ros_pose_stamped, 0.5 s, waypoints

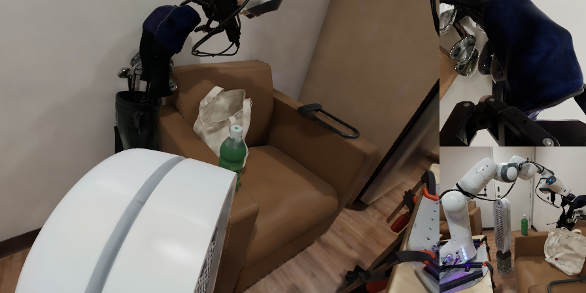R 917 146 384, 86 31 -41, 22 49 84, 79. Camera 268 662 483, 53 -61 -59, -70 -71 9
pose: {position: {x: 0.9173, y: 0.1456, z: 0.3836}, orientation: {x: 0.338, y: 0.768, z: 0.376, w: 0.393}}
gripper: {position: 0.0794}

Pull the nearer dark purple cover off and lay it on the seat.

pose: {position: {x: 0.8488, y: 0.1532, z: 0.4516}, orientation: {x: 0.351, y: 0.763, z: 0.380, w: 0.389}}
gripper: {position: 0.0419}
